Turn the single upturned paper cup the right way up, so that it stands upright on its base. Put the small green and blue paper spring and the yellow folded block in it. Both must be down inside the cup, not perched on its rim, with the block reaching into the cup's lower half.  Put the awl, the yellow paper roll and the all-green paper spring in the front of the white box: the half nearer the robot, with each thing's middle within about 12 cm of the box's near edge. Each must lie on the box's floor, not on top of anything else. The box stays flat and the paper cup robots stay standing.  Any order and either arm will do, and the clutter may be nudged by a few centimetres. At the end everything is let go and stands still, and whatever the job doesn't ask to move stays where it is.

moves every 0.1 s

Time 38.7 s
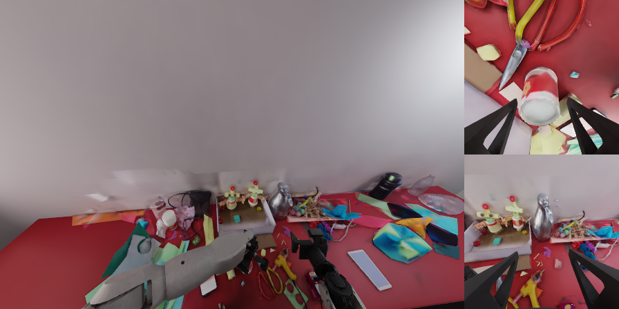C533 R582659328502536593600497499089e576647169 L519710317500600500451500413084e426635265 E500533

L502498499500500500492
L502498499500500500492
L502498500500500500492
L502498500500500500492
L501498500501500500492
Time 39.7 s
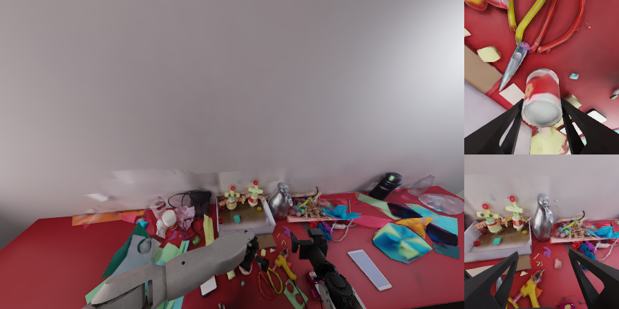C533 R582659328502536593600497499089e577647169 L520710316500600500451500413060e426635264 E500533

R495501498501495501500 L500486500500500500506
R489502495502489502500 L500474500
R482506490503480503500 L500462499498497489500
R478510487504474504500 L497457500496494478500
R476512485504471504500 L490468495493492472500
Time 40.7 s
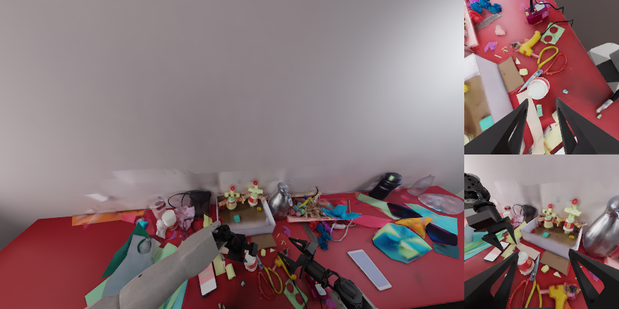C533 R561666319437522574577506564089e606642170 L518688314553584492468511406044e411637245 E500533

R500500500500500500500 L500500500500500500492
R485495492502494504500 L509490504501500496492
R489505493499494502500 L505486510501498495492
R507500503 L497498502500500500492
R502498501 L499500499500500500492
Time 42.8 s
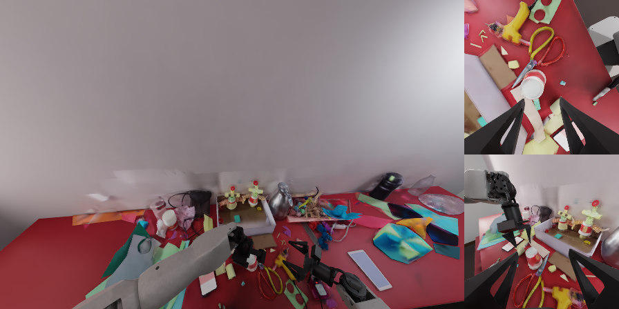C533 R563668313417514554555508583089e617640178 L522692314528596493458506409067e417636255 E500533

R515502500504485501500 L513495515506504515531
R511502491505476505500 L510499513506504518514
R516510490504473504500 L508502509505504515500
R523504498506476503500 L511495510504503509500
R516501499506480503500 L506495509503502506500
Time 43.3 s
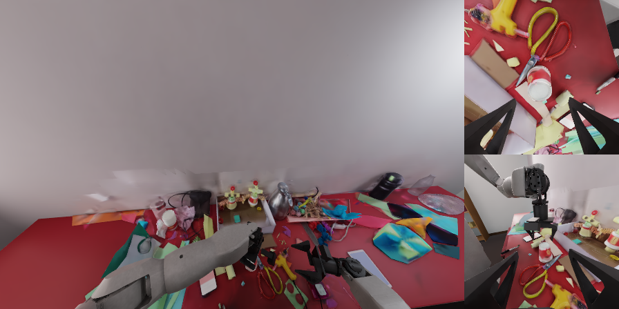C533 R569671308401504516517504599089e628639194 L526694317505600498451501413089e427633268 E500533

R512502499504484502500 L503497507502501506500
R507500500503490502500 L502498505501500503500
R505501499502493501500 L502498502
R504499499501495501500e514491513 L502497502
R503500498501495501500e518488513 L501497502
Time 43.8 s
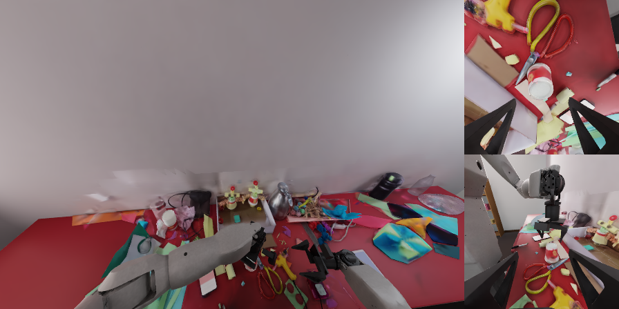C533 R570672306400500501501501600089e630639203 L526694317500600499451499413089e429632271 E500533

R506498501501497500500 L501497502
R506496504 L501497502e499495505
R501497501 L501497502e499495505
L499497502
hold
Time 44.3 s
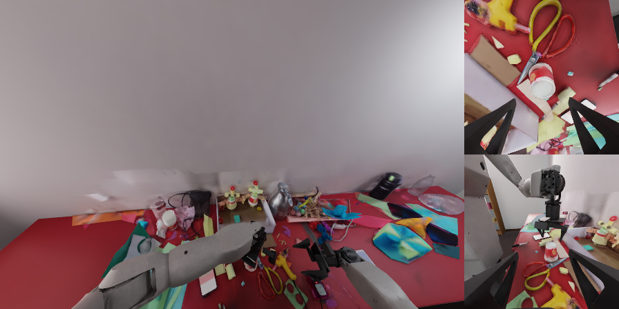C533 R572672307400500499499500600089e634636205 L526694318500600500451500413089e428632271 E500533

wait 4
L499507498502500496500
L497515498504500492500
L494526494501500494500
Re512490503 L495533490499500498500
Re515488504 L500526495
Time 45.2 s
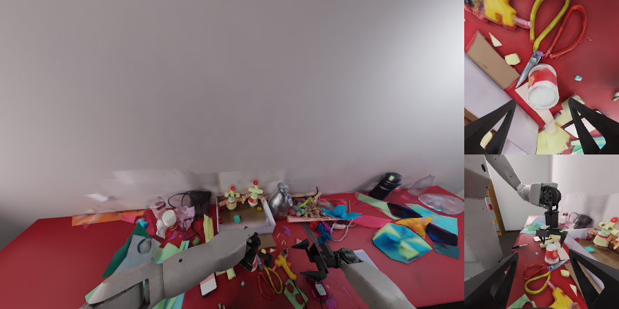C533 R571672306400498498498501600089e635636206 L525703319508600504452508412089e426635265 E500533

R503500500 L504515497
R504496504 L503511498
R499498501 L502509500
R498501498e509491502 L501506499500501500495
Re509492502 L500503497499501500495
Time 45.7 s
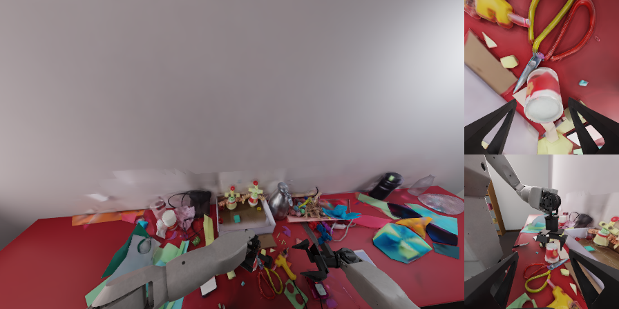C533 R571672306400499498498501600089e637634207 L526708319509600504452508413086e428636264 E500533

R502499500 L501500497499501500492
R502496503 L501500498500501500492
L501500499500501500492
L501500498500501500492
L501499499500500500492
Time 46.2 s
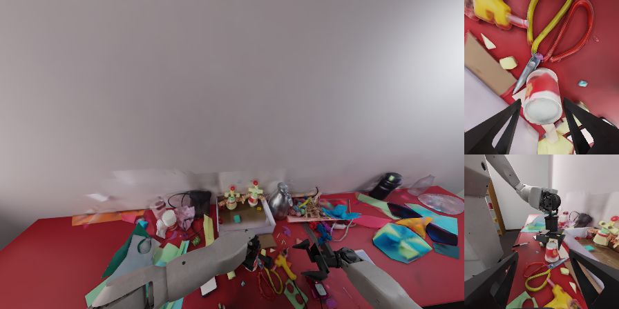C533 R572672306400500498498500600089e639633207 L526708318509600504451508413069e428636264 E500533

L500499499500500500492
L500499499500500500492
L500499500500500500492
L500499500500500500492
L500499500500500500492
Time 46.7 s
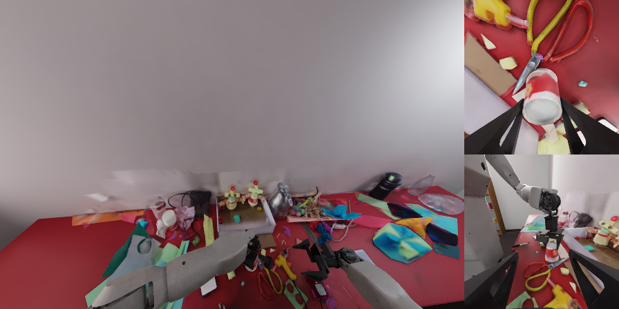C533 R572672306400500498498500600089e639633207 L526708318509600504451508413060e428636264 E500533

L500499499500500500492
L500499500500500500495
L500499500500500500506
L500488500
L500476500
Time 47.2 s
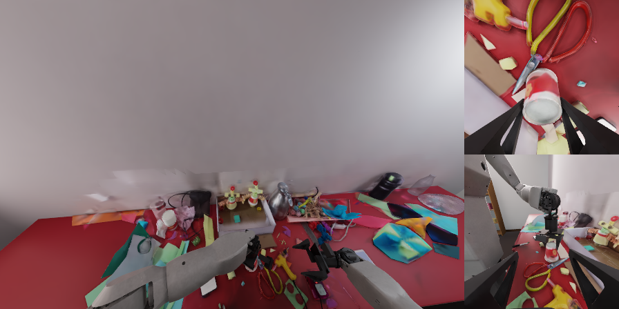C533 R572672306400500498498500600089e639633207 L526706317509600503451507413059e427636263 E500533

L499464498497497489500
L497457499495494479500e473501475
Re508492503 L489467498493492474500e469505461
Re509491503 L488486485490493473500
R503498500 L492495477488494474500
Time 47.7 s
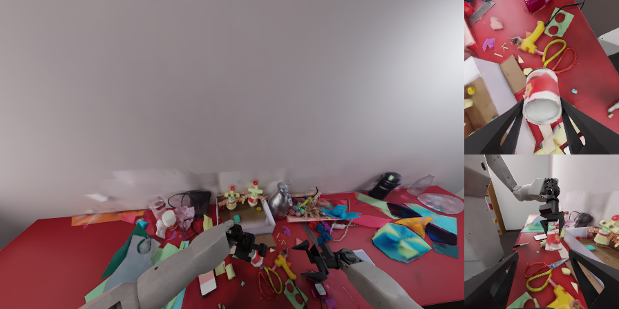C533 R572672306400499499499501600089e641631208 L526690317548588496465515408059e416638251 E500533

R502497502 L493497485493496483500
L494491490494495481500
R498500498 L498481492493494474500
Re507493502 L494480492490492470500
R490499500e504495503 L491489485489493472500
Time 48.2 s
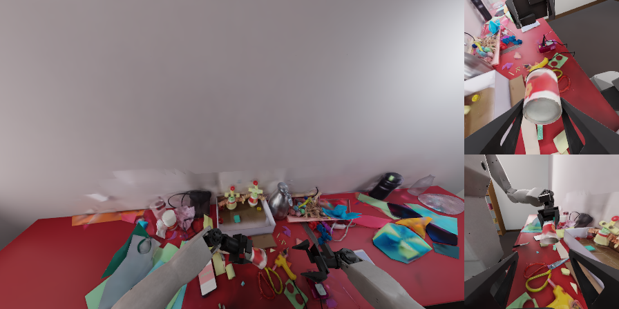C533 R571673306400500498498501600089e641631208 L525681313582557493481515403059e411641233 E500533

R481499502 L492490485489492472500
R463498502 L494487487490492472500
R447500499 L495486489491493472500
R448499497 L496489492492494477500
R458498499 L498492493493495482500
